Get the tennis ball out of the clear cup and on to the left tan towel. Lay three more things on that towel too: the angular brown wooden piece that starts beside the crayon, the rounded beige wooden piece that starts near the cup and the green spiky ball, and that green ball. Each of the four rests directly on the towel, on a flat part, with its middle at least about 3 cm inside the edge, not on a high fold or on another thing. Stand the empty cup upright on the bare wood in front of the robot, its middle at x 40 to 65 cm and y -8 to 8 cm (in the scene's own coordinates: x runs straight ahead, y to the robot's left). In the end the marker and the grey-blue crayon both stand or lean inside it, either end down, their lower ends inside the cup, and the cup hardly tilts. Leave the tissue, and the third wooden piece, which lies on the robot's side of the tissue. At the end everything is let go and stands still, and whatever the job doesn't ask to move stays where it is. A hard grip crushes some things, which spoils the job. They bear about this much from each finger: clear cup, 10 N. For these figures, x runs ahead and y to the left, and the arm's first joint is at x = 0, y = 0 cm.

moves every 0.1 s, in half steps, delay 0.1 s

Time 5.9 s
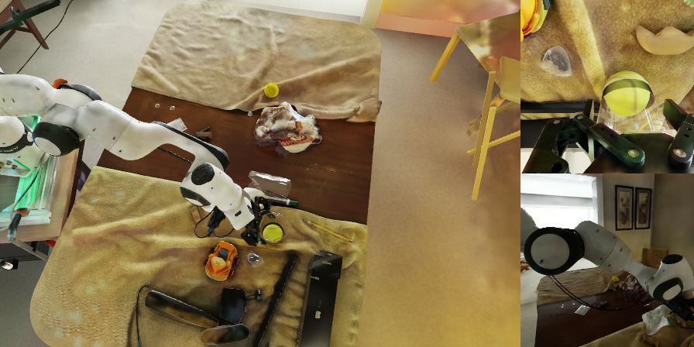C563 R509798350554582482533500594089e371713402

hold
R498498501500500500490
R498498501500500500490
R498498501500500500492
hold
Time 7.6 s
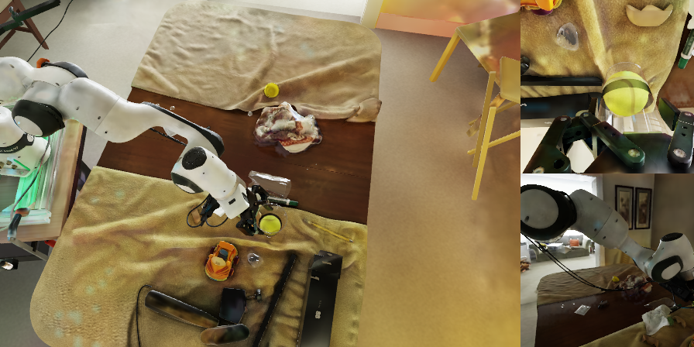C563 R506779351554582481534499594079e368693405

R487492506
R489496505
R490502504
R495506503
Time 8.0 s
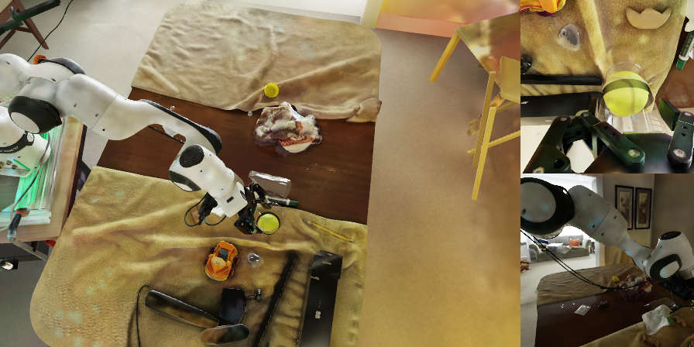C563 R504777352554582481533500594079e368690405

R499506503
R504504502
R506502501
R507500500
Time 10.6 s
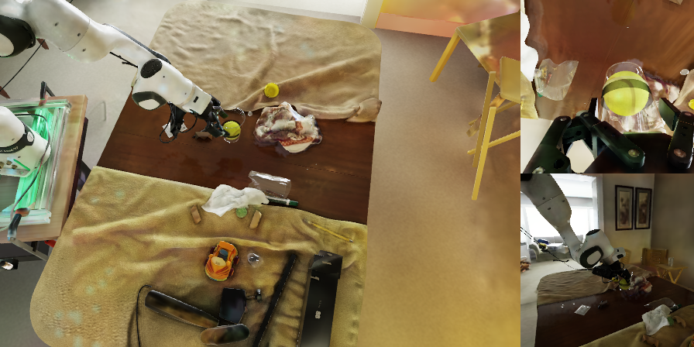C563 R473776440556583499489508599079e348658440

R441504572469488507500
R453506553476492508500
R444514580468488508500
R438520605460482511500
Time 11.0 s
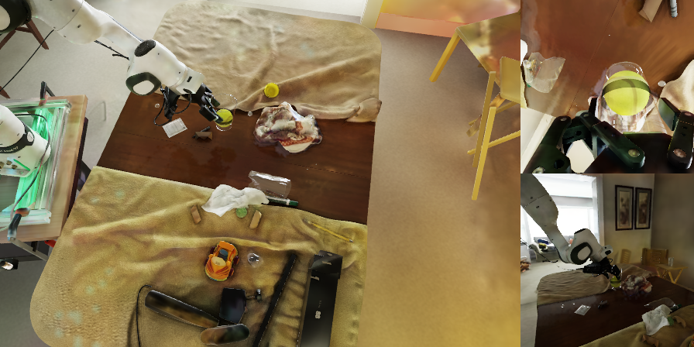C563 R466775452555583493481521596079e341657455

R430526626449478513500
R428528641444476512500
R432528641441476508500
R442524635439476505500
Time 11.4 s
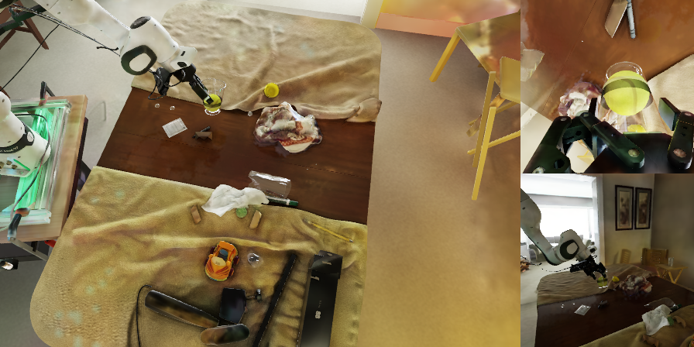C563 R454778474551585484465538586079e329661474

R455524625436476502500
R463524622436476502500
R481528594435484498500
R498530569435490493500
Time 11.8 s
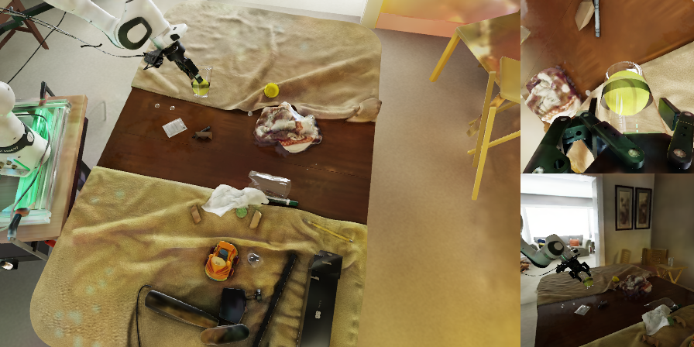C563 R441784498550581470448556565079e315671489

R514532541432498488500
R524532527431502484500
R529534524430504482500
R531538528432502481500
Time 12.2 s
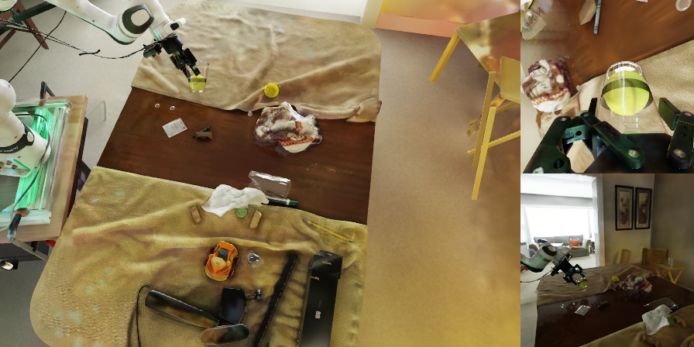C563 R438791507551570450444571544079e310686499

R530526519439502481500
R530512510449502482500
R532498499454504484500
R532486494459504483500
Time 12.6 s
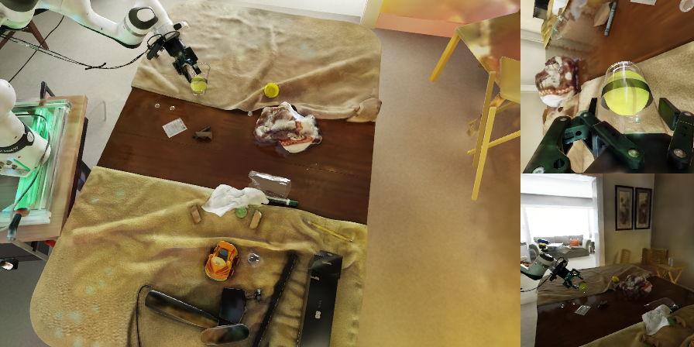C563 R438797510553553434446581522079e311704503

R530480495460504485500
R527478495460502485500
R524480497459502488500
R522480498459502488500
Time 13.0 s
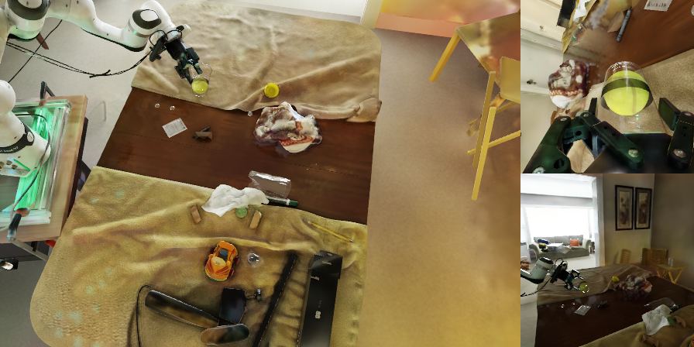C563 R439798509554540426448585508079e313713503

R521480499468500490500
R521478499478500488500e530534488
R519476500485500488500e525518491
R515476498491502489500
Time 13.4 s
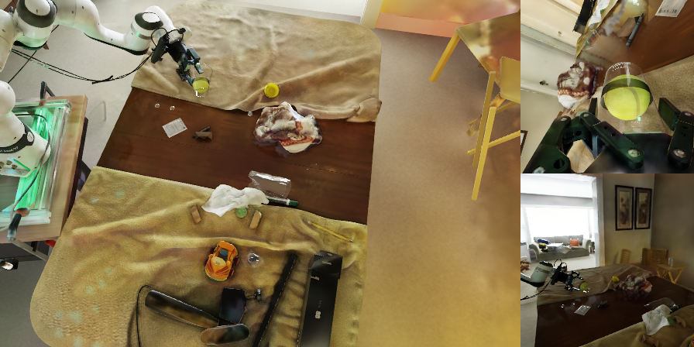C563 R440799510555530422449586496079e316720503

R514478496494504490500
R511478495495504489500
R511482498496504490500
R506488499497502492500
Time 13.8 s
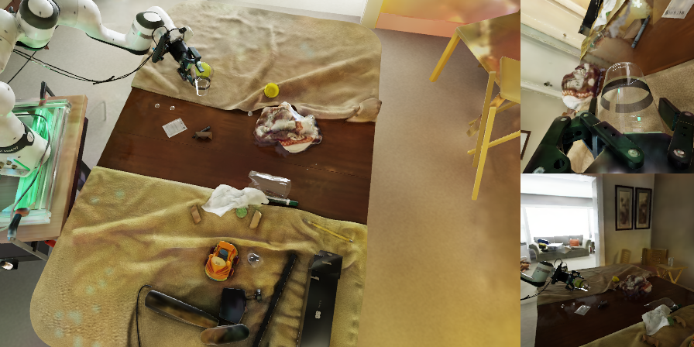C563 R441797509555526421451587494079e318721502

R503496501
hold
hold
hold
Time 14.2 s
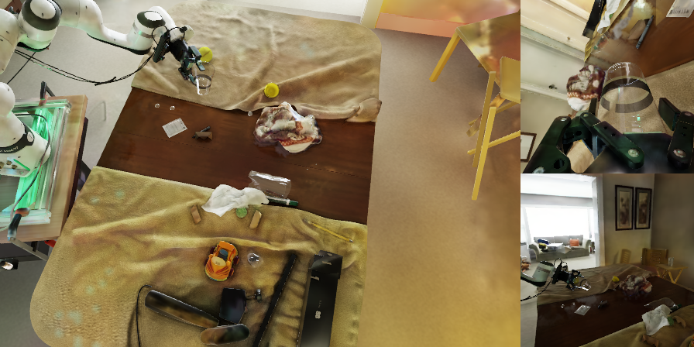C563 R442795509555524420453588494079e319721502

hold
hold
hold
hold
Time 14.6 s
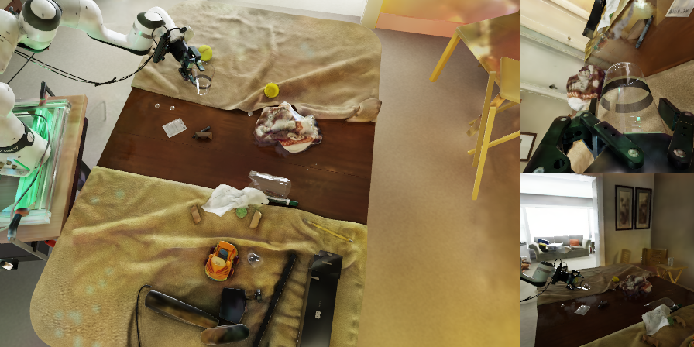C563 R442796509555524420453588494079e319721502

R498460497520500502500
R497424495540500503500
R493404469563500506500
R475400440580502511500
R454430396590502517500
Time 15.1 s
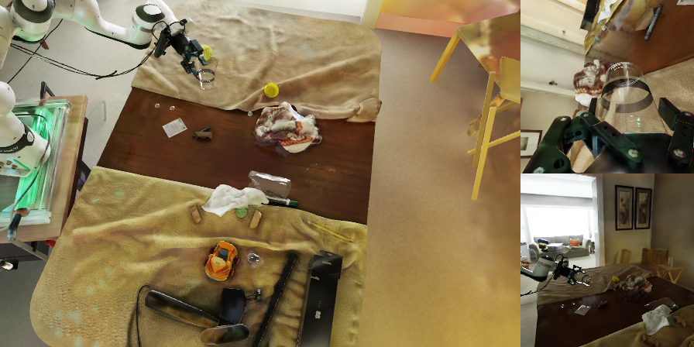C563 R447786510558533426456590505079e316710502

R432464363594502519500
R416494338595502521500
R403512325596504523500e491268369
R402518330598502521500e520284339
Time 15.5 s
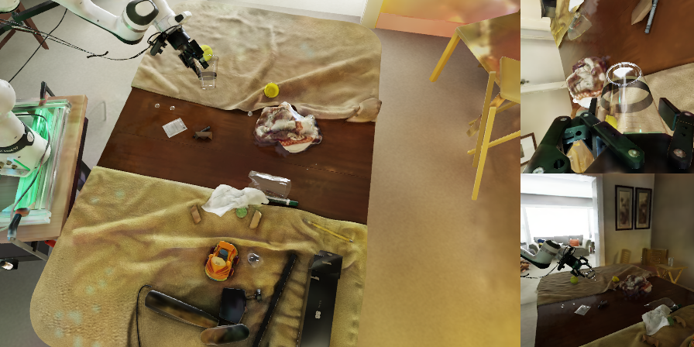C563 R449774494558561446453579540079e313680495

R404512350600500518500
R411506360598500514500
R417502375588498513500
R430492418569496509500
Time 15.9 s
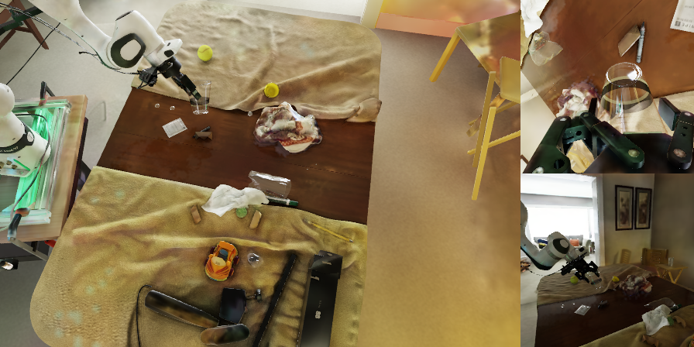C563 R443777467553581475452553570079e320658475

R441484431557496505500
R451478455542496500500
R449488426543500497500
R450498390547504497500
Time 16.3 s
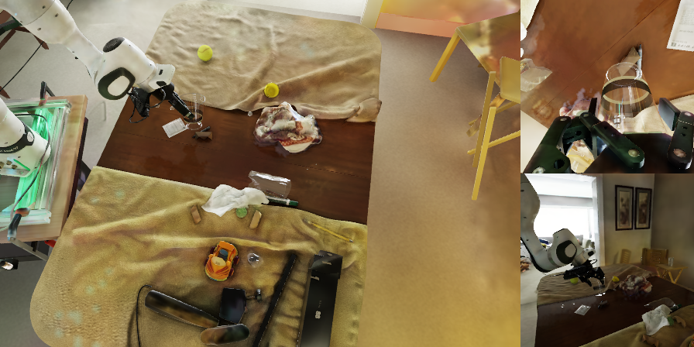C563 R438778453550587496453531582079e329647449

R450506355552506496500e528490268
R450522333558512495500e537514249
R451536319567516494500e541542229
R454556343561514493500e552556265
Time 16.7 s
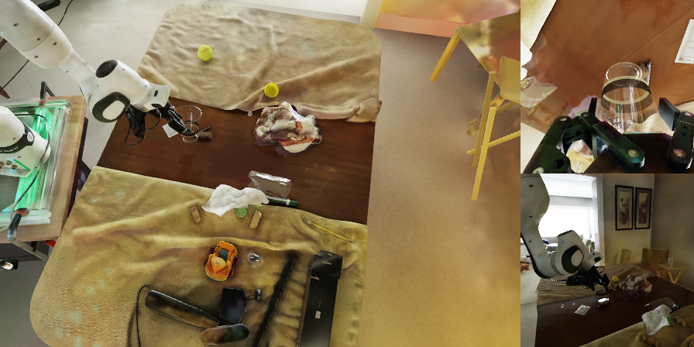C563 R436780440549587505454521586079e334645430

R456578369554512492500e562572301
R465594409547510492500e574584343
R478606453538506493500e583592387
R492592503526500493500
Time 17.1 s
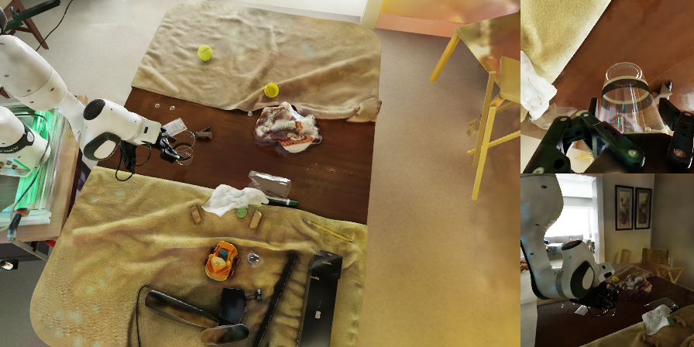C563 R430788419550585515460507592079e340650410

R505570535516496495500
R512536542510494494500
R511512533506496494500
R508502524503496493500
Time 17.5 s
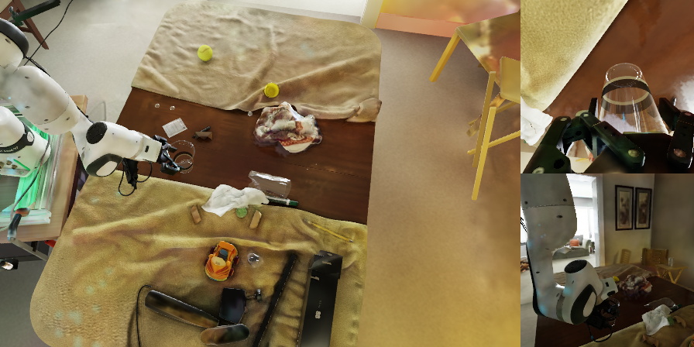C563 R430799418550584522461499592079e347659402

R500500519501498494500
R497502518
R497502518501498494500
R492502517502496496509
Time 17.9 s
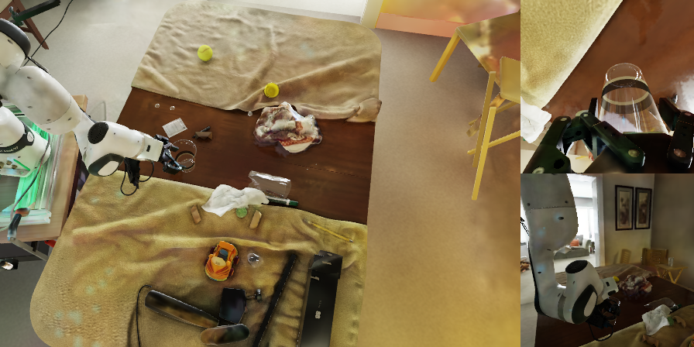C563 R431799419552583522461500592079e348660402

R490502511502498499509e499502494
R489500502502500499508
R492496498
R494496499
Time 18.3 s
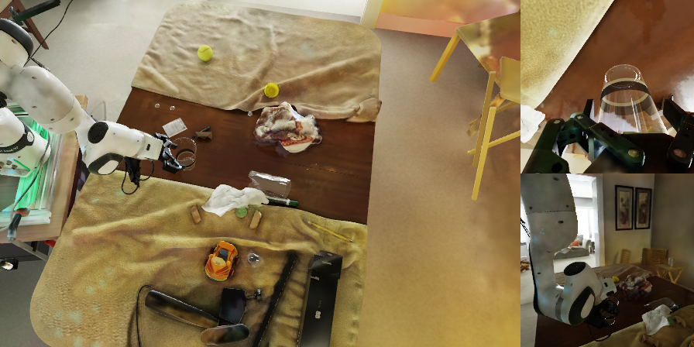C563 R430799421552582523460500591088e349660403

R496496498
R499496498
R500496500
hold
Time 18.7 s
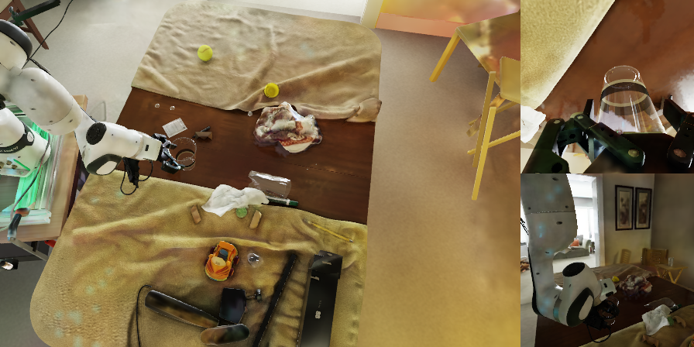C563 R430799421553582524460499592088e349660402

hold
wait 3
R485498491
R469498484
R446490474498500504500
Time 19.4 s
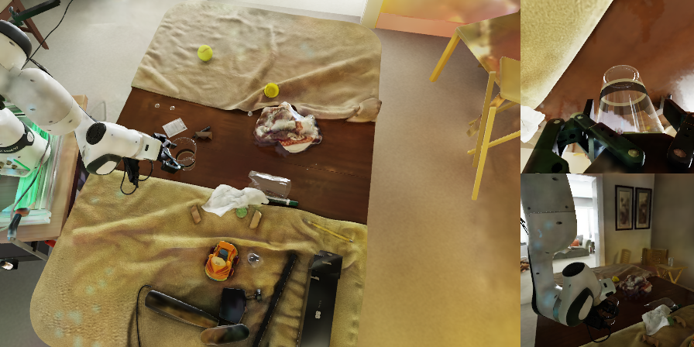C563 R429799421552582524460499592088e348660402

R429478466496500505500
R428438467495502510500
R430402471492502514500e365406483
R457368487489510524462e310404441
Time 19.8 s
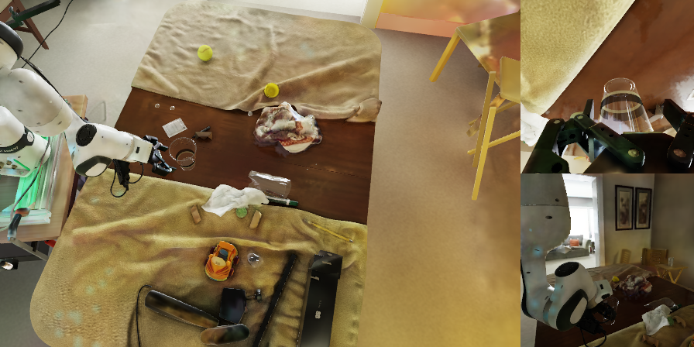C563 R422797418550583524460498591088e343656399

R478380490486514523462
R490396492484516524464e336448437
R497404495485516521474e354464443
R533418531487526532483e414478471
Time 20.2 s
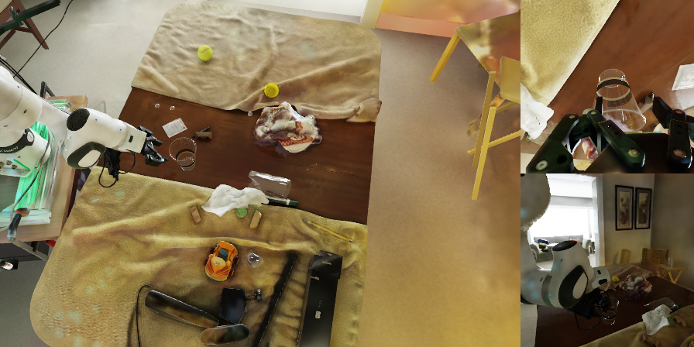C563 R418785419544587521461497592062e326647394

R568428564488536541493e474492495
R600446600489546547500e539512513
R629462632491548546500
R638488643494548544500
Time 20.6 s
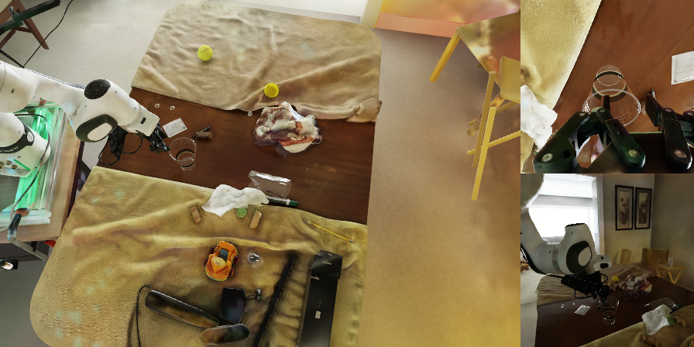C563 R423778426528595509475499597050e321645394

R636518635497550544500
R617566604502546541500
R602608578503540536500
R575642545505530527500
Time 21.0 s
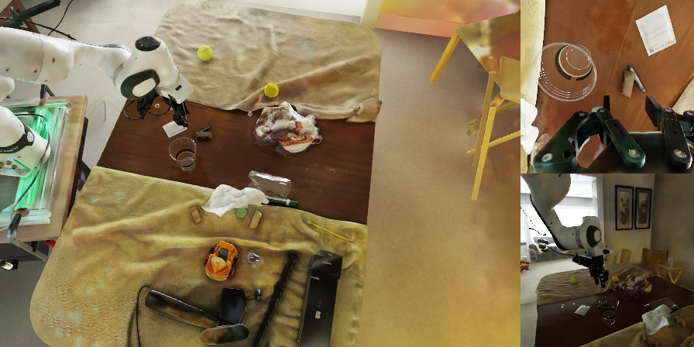C563 R438776447511599500494501600050e339653400

R557660523504524521500
R544622506500516512500e585598508
R537578496497512507500e556564510
R535536492494510501500
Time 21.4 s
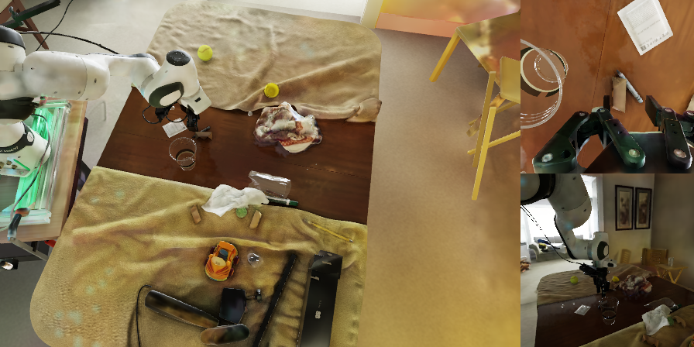C563 R442794452499600503503497600050e353667400

R534510491493508497500
R529504489493508497500
R524506490492508498500
R518508491493506500500
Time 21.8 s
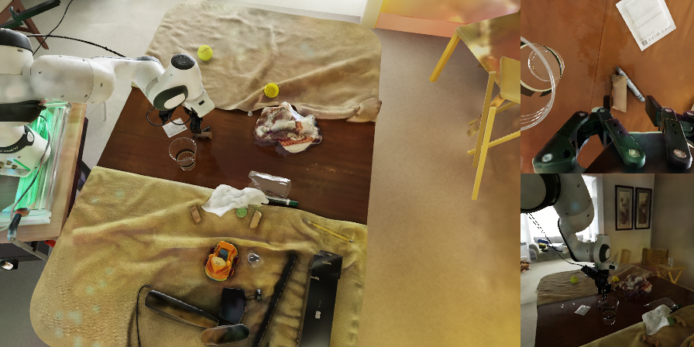C563 R445796452500600503504497600050e356670400

R511510495494504499500
R506510499
R502508499
R501504497
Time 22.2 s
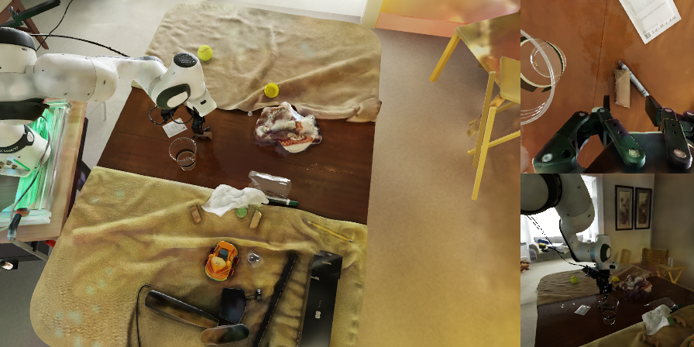C563 R446797451500600500507500600050e357670402

hold
hold
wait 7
R498520501501490502500
R501544502501482502500
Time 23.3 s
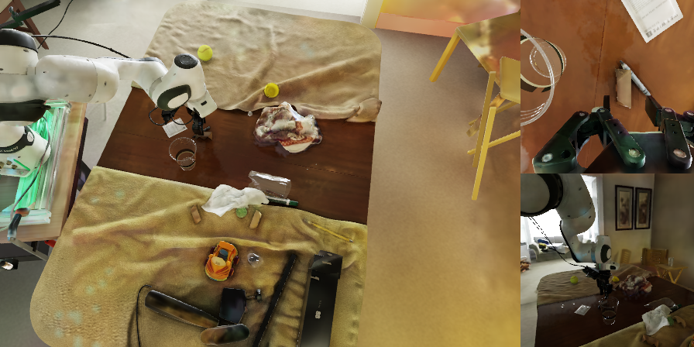C563 R447798451500600500507500600050e357671402

R501566502501484502500
R502582503501488502500
R508574505503494501500
R514562510503494498500
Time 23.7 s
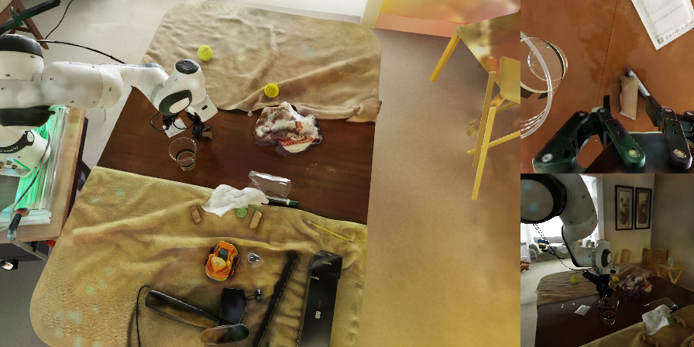C563 R445805450498600499501501600050e359675401

R517540513504496495500
R519522512504496495500
R518512510502498496500
R517506508
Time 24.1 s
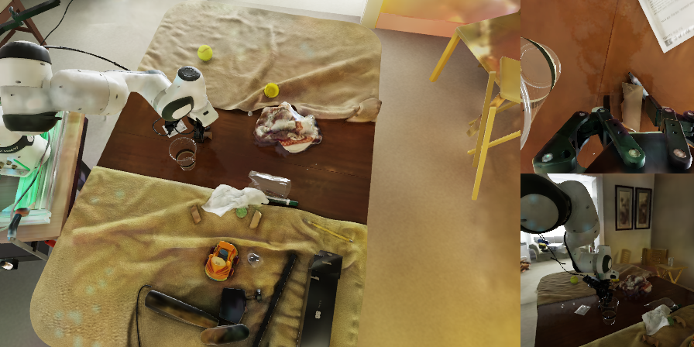C563 R445810450498600500501500600050e361679400

R515506509501498494460
R512508509502496496460
R510508508501498497460
R508506505501498497462
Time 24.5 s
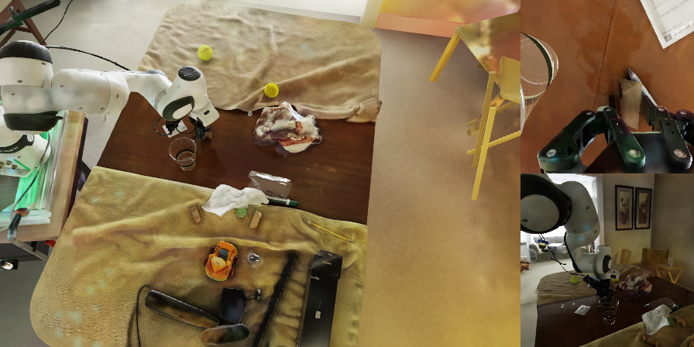C563 R446811451499600500500500600034e362679401

R504504502502498499471
R503502501502500499478
R499468498501500502478
R497432499501500502478
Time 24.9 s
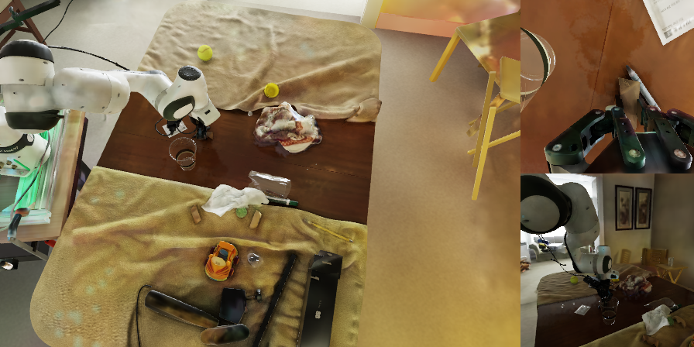C563 R447811451500600500499500600022e362679402

R496398500
R490372495e450416507
R481394488e456424509
R472426485494500506490
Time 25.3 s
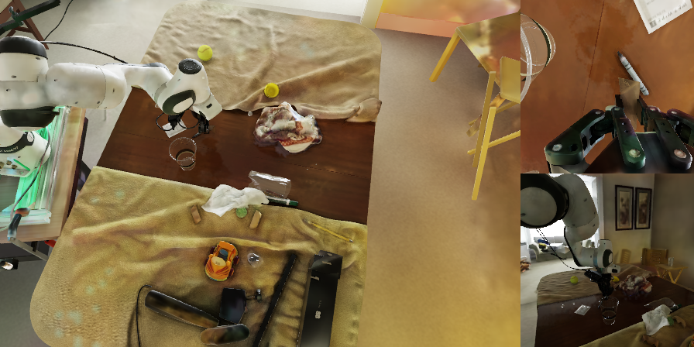C563 R451801453502600503499497600022e360676402

R463460485494500506490
R458482489495500508490
R460490489497500507490
R463488490497502507490
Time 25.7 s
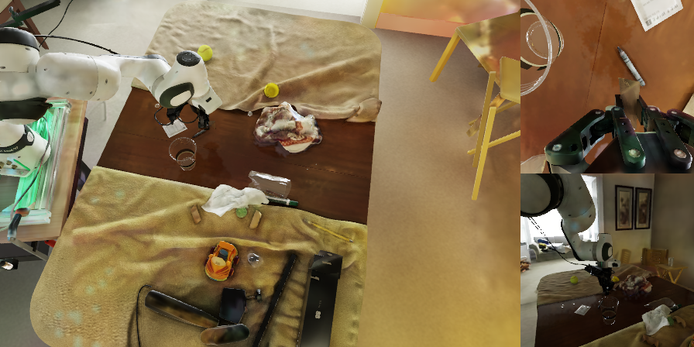C563 R451795453503600502499498600022e358671403

R472486489497502507490
R480484491
R490488495
R496494500
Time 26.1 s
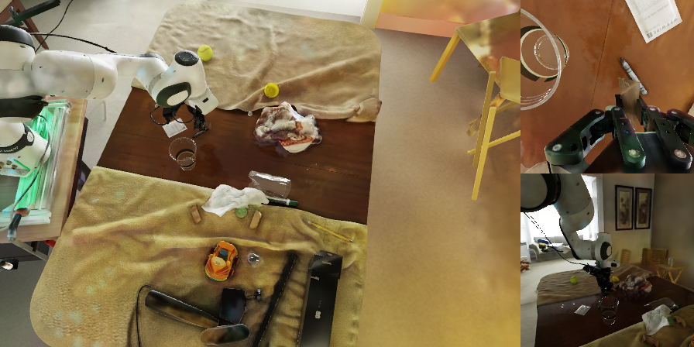C563 R447794451500600501500499600022e356669403

hold
R502504503
R504504502
R506504501
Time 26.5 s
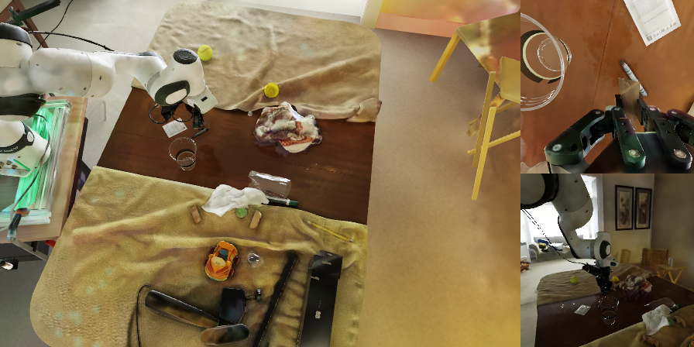C563 R446793451500600500499500600022e356668403

R506504501
R506504501
R504504502
R504504502
R504504502
R498488553502494499490
R492470604502490499490
R485466653500480500490
R479468675497476499490
R481480681497474499490
